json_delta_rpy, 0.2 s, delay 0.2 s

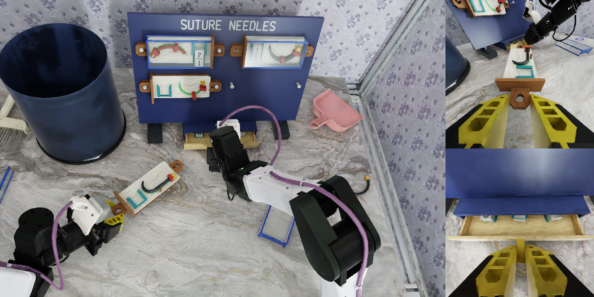R 477 -105 28, 72 5 -69, 6 -100 0, 11. L 291 152 58, 63 -69 -35, -73 -68 1, 28. Camera -1 2 841, 51 -11 -85, -4 -99 11

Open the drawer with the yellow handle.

{"right": {"position": {"x": -19.5, "y": -0.8, "z": -0.2}, "grip": 0.00}, "left": {"grip": 0.15}}
